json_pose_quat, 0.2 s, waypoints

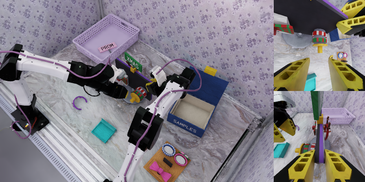R 448 -90 176, -2 88 -47, 100 2 0, 19. L 330 -26 160, 55 -42 -73, -1 -87 49, 42. Camera -68 -481 1057, 42 38 -82, 67 -74 -1
{"right": {"position": [0.448, -0.090, 0.176], "rotation": [0.365, -0.600, -0.614, -0.360], "gripper": 0.019}, "left": {"position": [0.330, -0.026, 0.160], "rotation": [0.246, 0.927, 0.067, 0.276], "gripper": 0.042}}

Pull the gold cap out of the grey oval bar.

{"right": {"position": [0.449, -0.090, 0.176]}, "left": {"position": [0.332, -0.040, 0.142], "rotation": [0.245, 0.934, 0.074, 0.250]}}
